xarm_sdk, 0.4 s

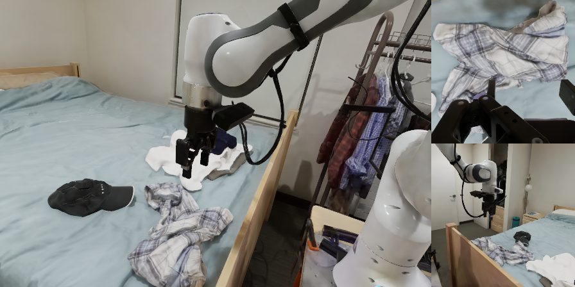R 453 66 384, -1 1 -100, 7 100 1, 74. Camera 219 529 695, 35 -84 -41, -90 -43 11
arm.set_servo_cartesian([453.3, 66.2, 384.4, 179.6, -0.5, 176.2])
arm.set_gripper_position(715)

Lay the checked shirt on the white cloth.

arm.set_servo_cartesian([460.3, 60.5, 386.8, 179.9, 0.1, 177.2])
arm.set_gripper_position(712)
